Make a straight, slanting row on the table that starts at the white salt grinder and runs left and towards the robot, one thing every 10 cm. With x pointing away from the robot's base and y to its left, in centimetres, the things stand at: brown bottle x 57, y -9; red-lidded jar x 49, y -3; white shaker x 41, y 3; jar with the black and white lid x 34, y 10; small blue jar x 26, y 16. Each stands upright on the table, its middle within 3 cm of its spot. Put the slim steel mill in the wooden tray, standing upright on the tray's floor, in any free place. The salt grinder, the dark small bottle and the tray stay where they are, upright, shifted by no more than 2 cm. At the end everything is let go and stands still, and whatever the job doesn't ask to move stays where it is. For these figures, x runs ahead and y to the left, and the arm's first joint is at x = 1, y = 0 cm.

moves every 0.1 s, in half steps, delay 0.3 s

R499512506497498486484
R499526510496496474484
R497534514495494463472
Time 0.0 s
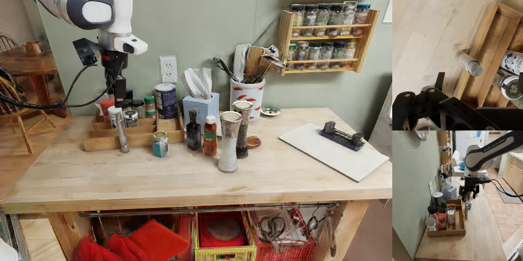C531 R437575427479598503452487587089e383467335

R493536513493496461483
R493524507497498472487
R498510502500500482495
R502498496501502490500
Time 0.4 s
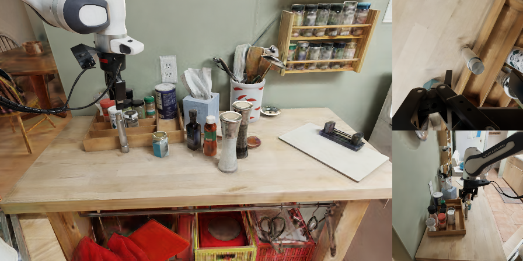C531 R437579429493600500448496585065e382467336

R505494494501502494500
R505492494501504494500
R505492494
R503492494
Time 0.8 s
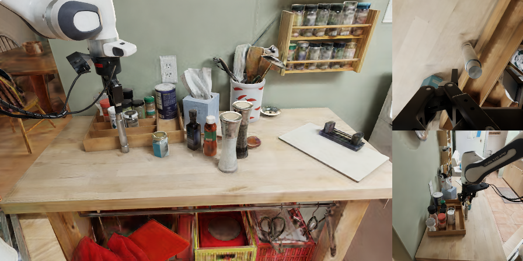C531 R437582430498600499447500585060e381467336

R500494496
R498496496
hold
hold
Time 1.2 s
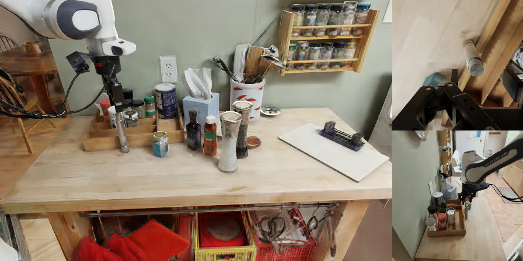C531 R437581429500600499448500586060e380467335

hold
hold
hold
hold
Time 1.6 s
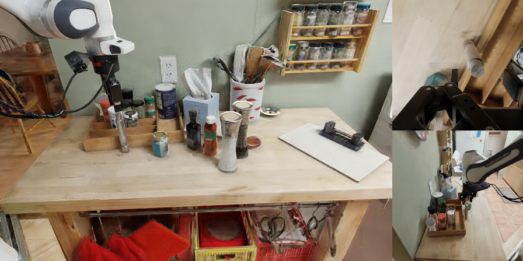C531 R437580429501600500449501586060e380467335

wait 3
R502526502
R504546502
R504562502
R504552502
R502548502
R502540504
R502536504
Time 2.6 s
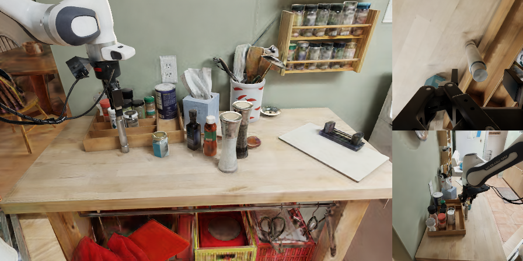C531 R437586428501600500448501586060e381467336

R502532504
R502530502
R502528502
R502526502
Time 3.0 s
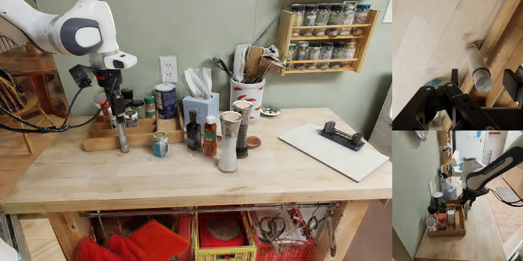C531 R437591429501600500448501586060e383468339

R500526502
R500520502
R500514502
R502510502
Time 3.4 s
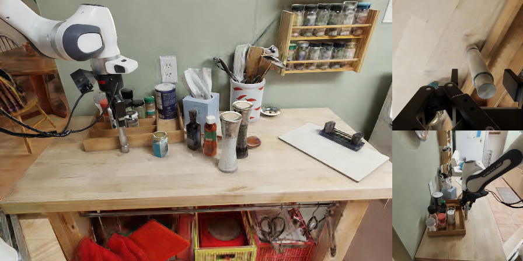C531 R437594429501600500448501586060e385468340

R502508502
R502506502
R502504502500500502460
R502502502500500502460
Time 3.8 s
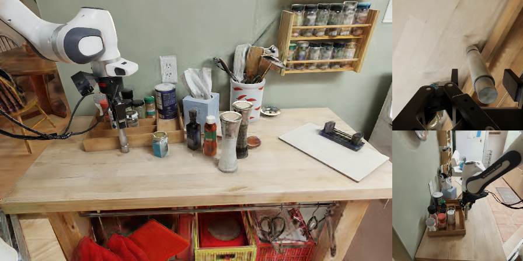C531 R437595429501600500448501586060e386468341

R502500502500500502460
R500500504500498500460
R500498504500498500464
R500498504500498500474
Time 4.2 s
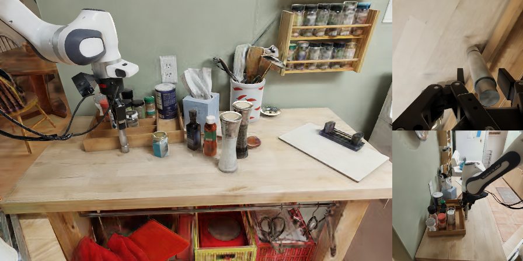C531 R437596428500600499449501586036e386468342

R500498504500498500475
R500498504500498500475
R500498504
hold
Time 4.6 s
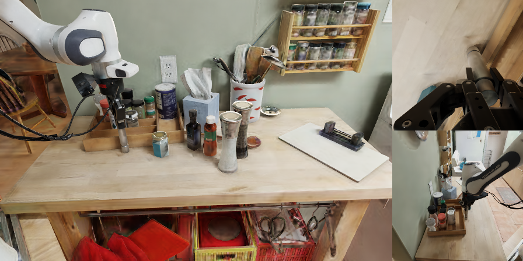C531 R437596429500600499448501586026e386468342

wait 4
R500476498
R502454498
R516416495
R529384489
R564374486
R590376486
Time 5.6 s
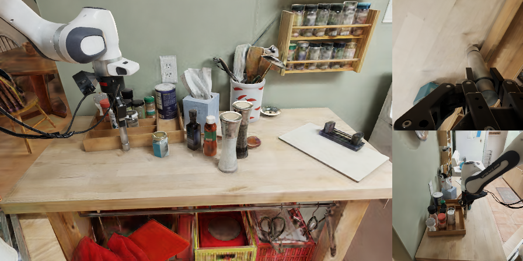C531 R438593430501600499448501585026e386468341

R614406500
R631438518
R630470554
R625496585497500506490
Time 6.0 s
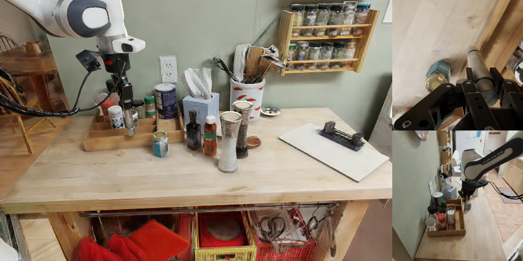C531 R449576430502600500448501585026e385468339

R602524614495500506490
R587542628495500506490
R561568606495500506490
R537586584495502506490
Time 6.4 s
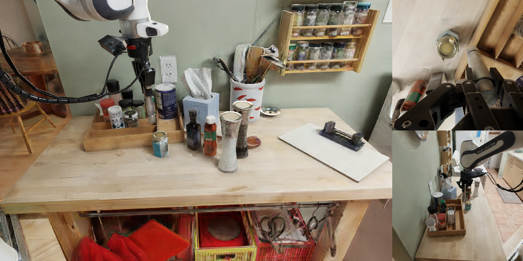C531 R466571439503600502448500585026e394471346

R518590550496504504490
R511582529
R507564517
R505550510
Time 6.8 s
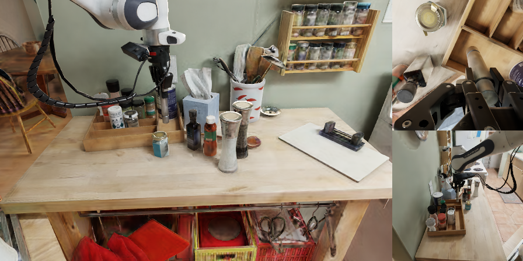C531 R474583451500600499446500584026e406477358

R503536506
R502530504502506498490
R500518502
R498510500
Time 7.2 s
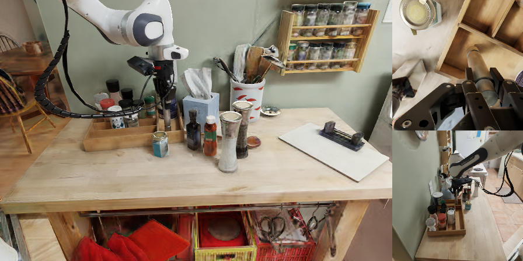C531 R474592453499600499446501584026e411481363

R498504498
R496504498
R496504498
R496504498
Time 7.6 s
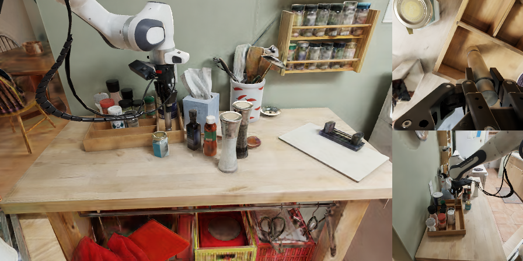C531 R475594453499600499446500584026e411482364

R496504498
R496504496
R496504496
R496504496
R496502496
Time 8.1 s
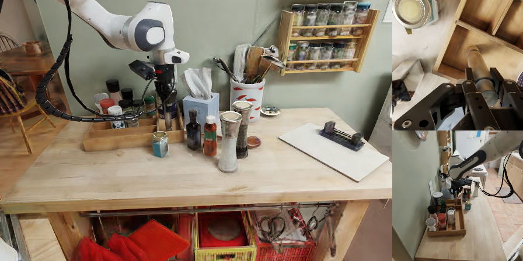C531 R475594454500600500448500585026e411482364

R496502496
R496502496
R496502496
R496502496
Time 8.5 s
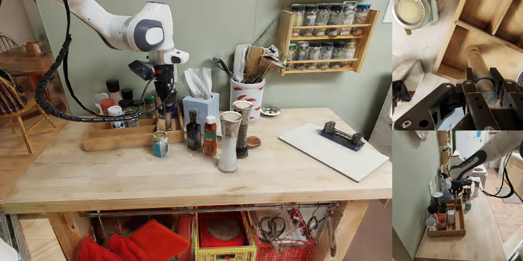C531 R475594454500600500448500586026e411482364

R496502496
R496502496498500502534
R498502496498500502534
R498502496498500502534
R502496500500500500525
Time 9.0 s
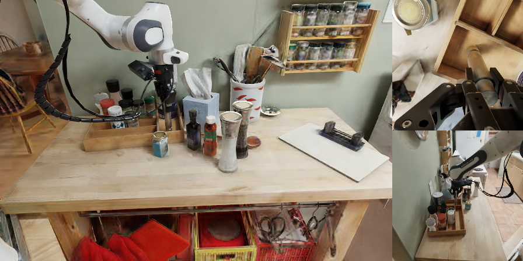C531 R475594454500600500448500586026e411481363

R494472499502494498515
R484452495504486498506
R442442477504474496500
R403436457506464497500
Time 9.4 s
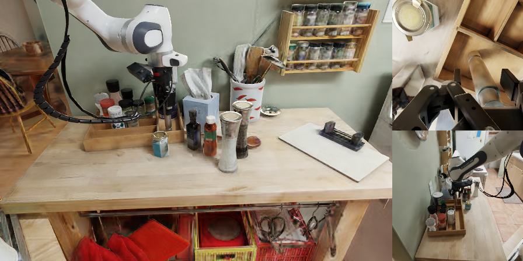C531 R473596452500600499448501585060e410481363

R362446449507456495500
R340456452510452495500
R332470469510450495500
R337482485512452495500
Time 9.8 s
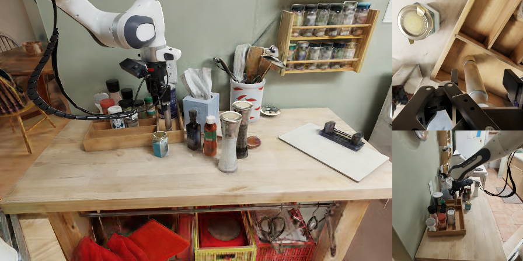C531 R464590450501600500438501578060e404476358

R348490519513452493507
R358496543513452493507
R373498575512452495508
R385498598510450495500
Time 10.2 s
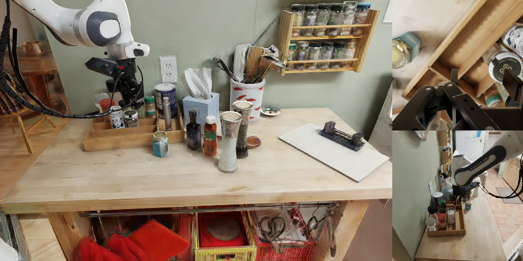C531 R439587448503600504422500563061e392471350

R412498605510454495500
R436500611509458495500
R461502603506466497500
R476502594506472499500
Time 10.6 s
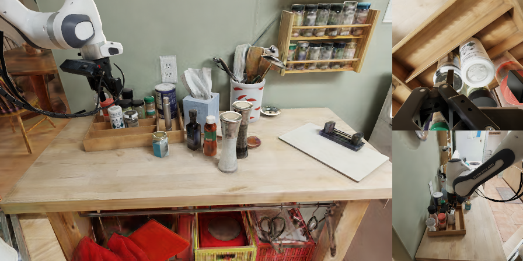C531 R419587458505599509410500544069e388470350

R490502571504480500500
R499500552504486500500
R505498539504490500500
R505494531504492500500
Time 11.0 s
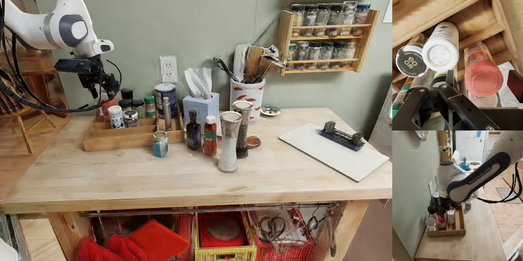C531 R413588468505599511406501533069e389472354

R503492528504492500500
R504492526504492500500
R504496522502494500500
R505500516
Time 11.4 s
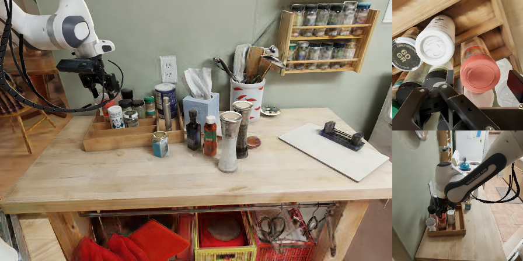C531 R413588470505599512405501531069e390473357

R503502508
R504502502
hold
R500498496
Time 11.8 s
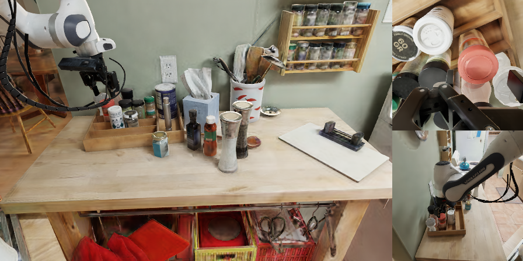C531 R413588473504599513404500529069e391473358

R498498496
R498498496
R498498496
R500498496
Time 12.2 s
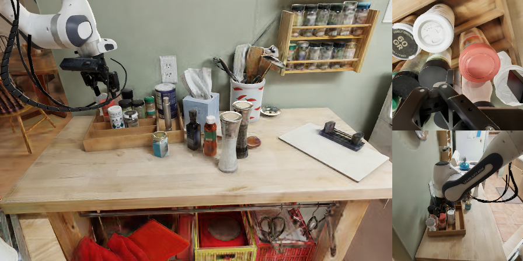C531 R413588473504599513404500529069e392474359

R500498496
R500498496
R500498496
R499514494
R499528494
R497538494
R496536496
R498536500
R498534502
R498532502
R498532502
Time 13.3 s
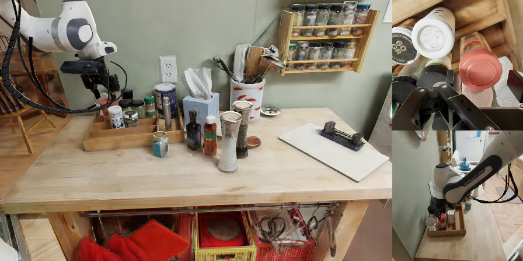C531 R413592472504599512404501527069e393474359

R500532502
R500532502
R500528502
R500522502
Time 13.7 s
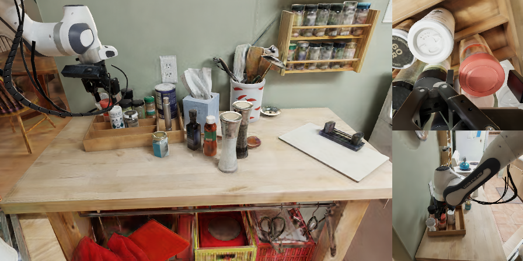C531 R413595472504599512404501527069e394475361

R500516502
R500512500
R500510500
R500510500502504500460
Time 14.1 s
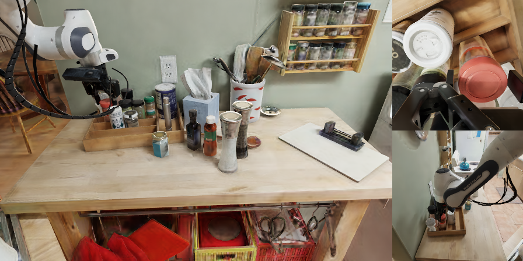C531 R413597472504599512404501527069e394476362

R500508500502502500460
R498504500502500500460
R498502500500500500460
R498502500500500500460
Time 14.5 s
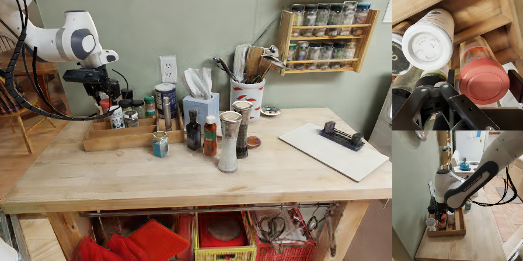C531 R413598472504599513404500529056e394476362

R498502498500500500460
hold
hold
hold
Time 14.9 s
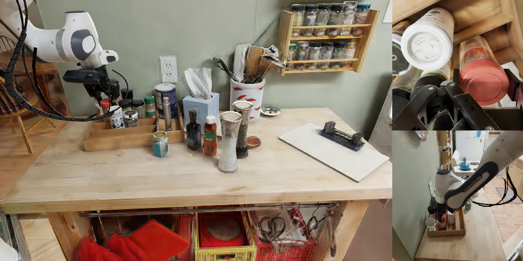C531 R413598472504599513404500529056e394476362

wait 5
R498480498
R498458498
R498414498
R498370498
R498330498
R498308500
R500310482
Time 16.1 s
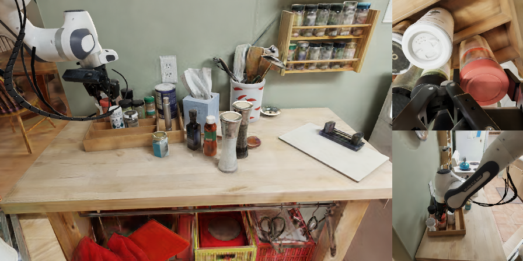C531 R413594472505599513405500530056e392474360

R501320466
R512366433
R523406404
R537454377498496504490
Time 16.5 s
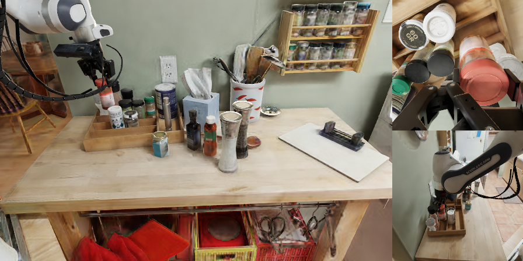C531 R414571471506599514405501531056e386470350

R545490355
R552510346
R558516347
R567516355
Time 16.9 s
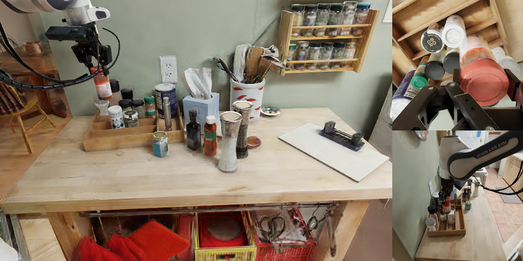C531 R419563458505599512405501532056e380468339

R572516364506496499490
R581516375508496499490
R589518383508496499490
R600516394508496499490
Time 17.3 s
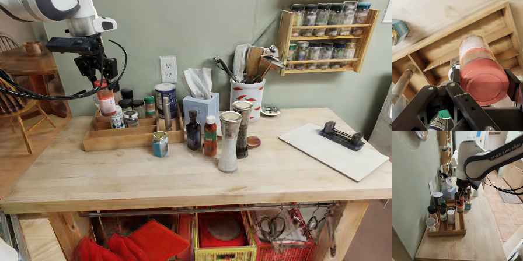C531 R429569436504599510405501532056e375467328

R607516403506496499490
R616518414506496499490
R623520423504496498490
R630530435504494498490
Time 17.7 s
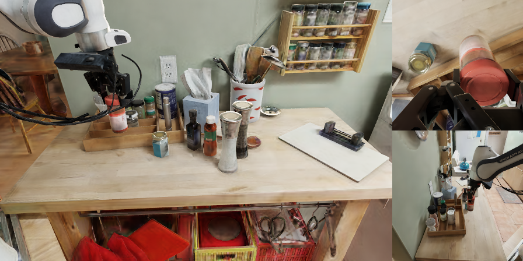C531 R444575418504599511406500533056e374467323

R636540444502494498490
R628554459500494498490
R619564472500494498490
R595562490500494498490
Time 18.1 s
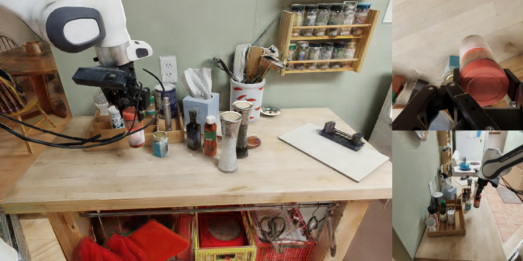C531 R460581405504599513406499534056e378467324

R576560503
R555548511
R543538516
R535524517
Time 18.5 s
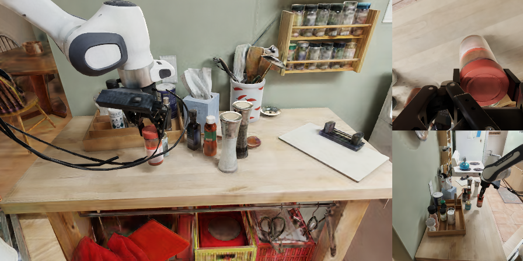C531 R472593399505599512406500534056e387467331

R530516519504496498490
R526502518504496498490
R525496516504496500490
R521496516504494500490
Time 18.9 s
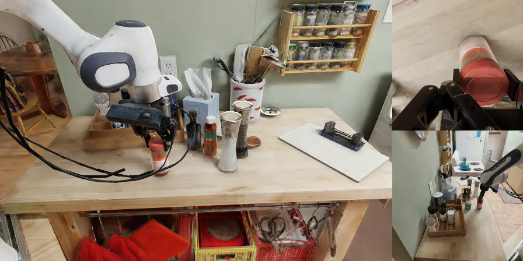C531 R474600399505599511406501534056e392468336

R521496516504494500490
R521496516
R521496514
R521496514
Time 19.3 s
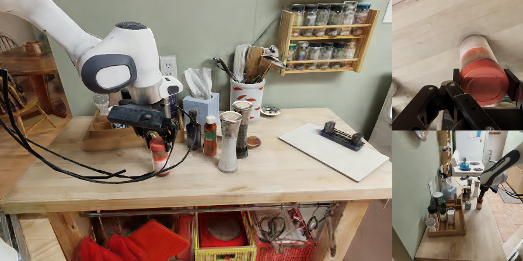C531 R474600399505599512406501534056e393468337

R517496510
R510496505
R504496500
R498496498
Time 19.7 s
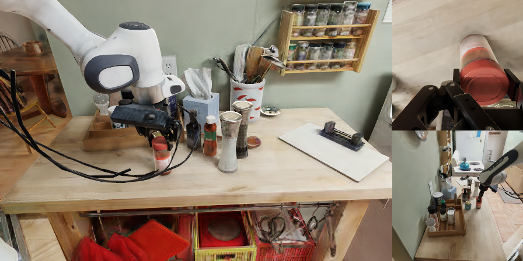C531 R477600401505599513405500532056e394469338

R494496497
R494496497
R494496499
R494496497
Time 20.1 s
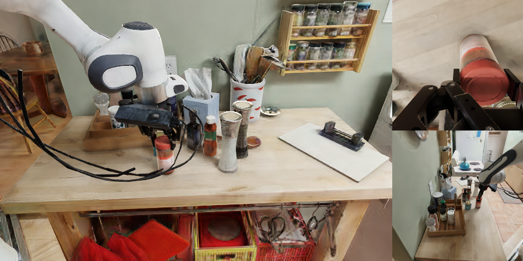C531 R478600401505599513405500532056e395469339

R494496497
R494496497
R494496497
R494496497
R494494497500502500533
R496494500500502500533
R496494500500502500533
